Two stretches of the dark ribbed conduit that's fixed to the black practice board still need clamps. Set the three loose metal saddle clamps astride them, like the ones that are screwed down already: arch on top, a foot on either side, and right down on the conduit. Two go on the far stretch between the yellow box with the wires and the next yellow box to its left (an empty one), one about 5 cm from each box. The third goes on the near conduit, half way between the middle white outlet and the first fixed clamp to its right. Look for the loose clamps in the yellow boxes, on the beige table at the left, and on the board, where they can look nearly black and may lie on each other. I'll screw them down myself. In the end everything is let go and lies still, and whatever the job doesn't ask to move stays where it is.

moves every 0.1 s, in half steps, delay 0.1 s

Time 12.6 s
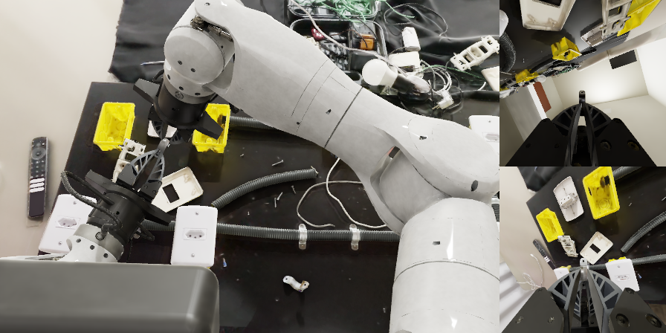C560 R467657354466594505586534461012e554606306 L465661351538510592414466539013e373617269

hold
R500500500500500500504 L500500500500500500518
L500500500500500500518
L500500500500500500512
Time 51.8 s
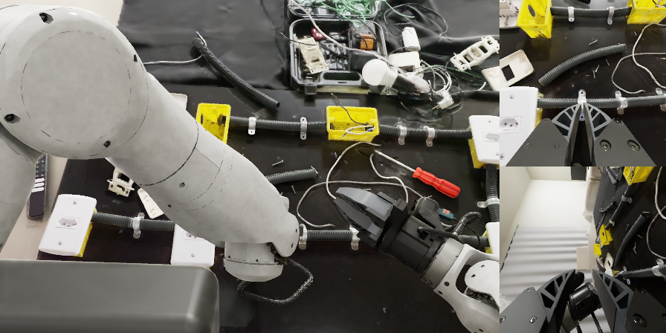C560 R537657328424508564505600494029e607590242 L508691329503591542600500492012e467562306

hold
L500512502
L500524500
L500530498500502500500
L502528496
L502522498
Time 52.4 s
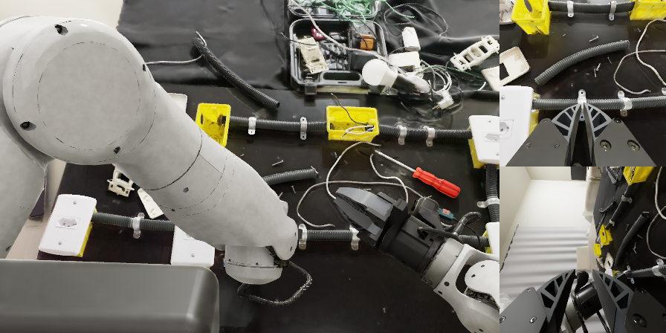C560 R537657328424508564505600494029e607590242 L508695330504591542600500491012e467565306

L502518498
L502512498
L500508498
L500504500
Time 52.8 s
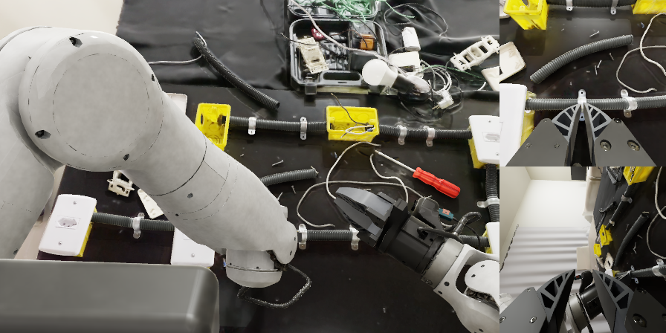C560 R537657328424508564505600494029e607590242 L508698329504591542600500491012e468568306

L500504500
L502502500500502500514
L502502500500502500514
L498502500500500500510
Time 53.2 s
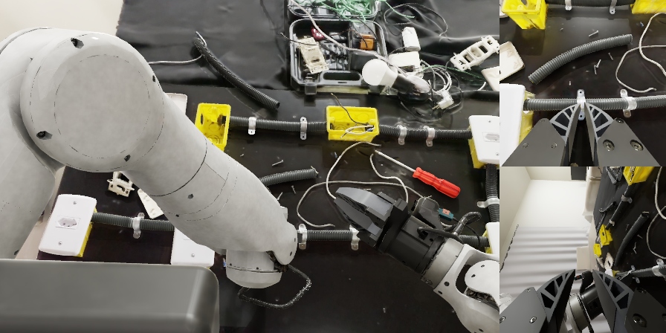C560 R537657328424508564505600494029e607590242 L509698329504591542600500491020e468568306

L496504500
L496504500
L494502500
L494502500
L494488492
L493472486
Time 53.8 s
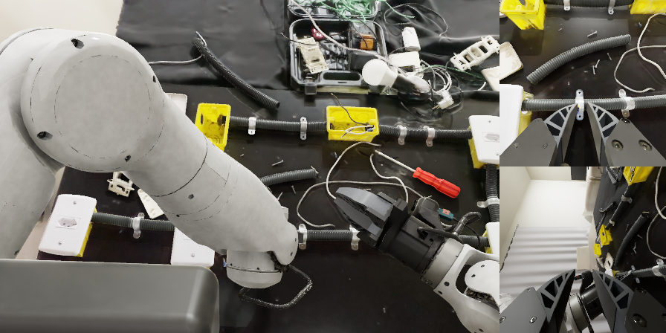C560 R537657328424508564505600494029e607590242 L509698329504591542600500491025e468567306

L496444474
L496422466
L496432472
L497450482
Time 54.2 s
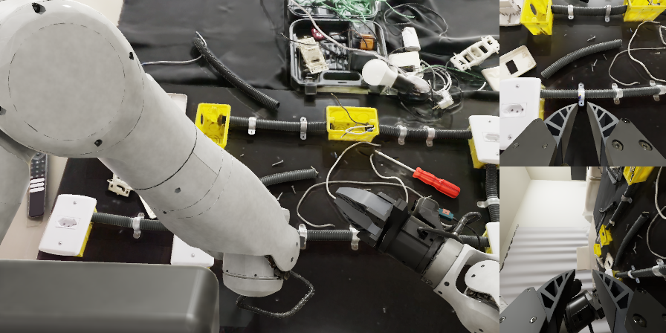C560 R537657328424508564505600494029e607590242 L508687323504591542600500491025e466559305

L497476492
L500490498
hold
hold
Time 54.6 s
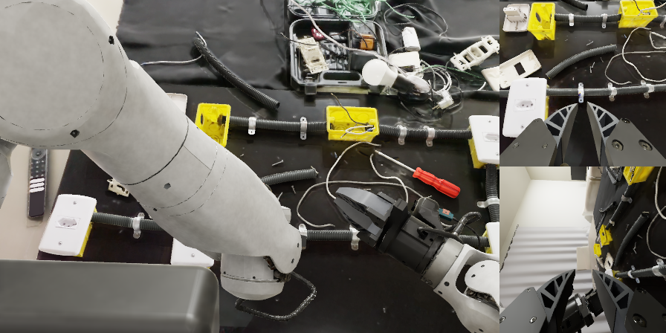C560 R537657328424508564505600494029e607590242 L508683322504591542600500491025e465555303

L496502498
L496502498
hold
hold
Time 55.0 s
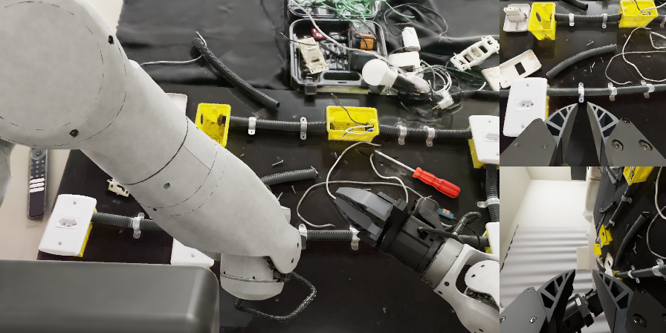C560 R537657328424508564505600494029e607590242 L508683322504591542600500491025e465555303

hold
hold
hold
hold
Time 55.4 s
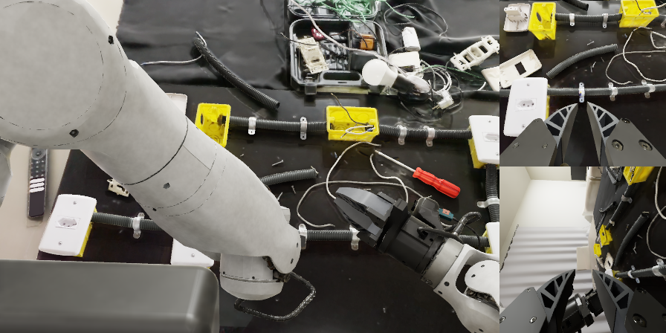C560 R537657328424508564505600494029e607590242 L508683322504591542600500491025e465555303

hold
hold
hold
hold
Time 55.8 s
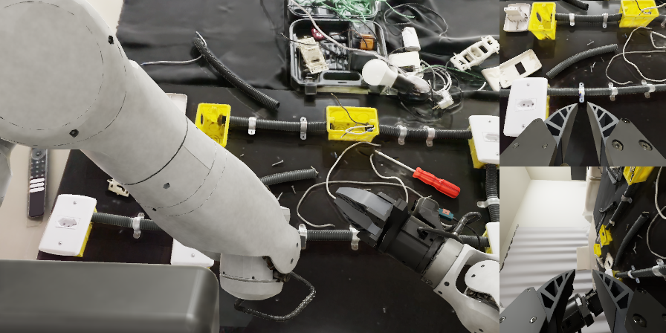C560 R537657328424508564505600494029e607590242 L508683322504591542600500491025e465555303

done
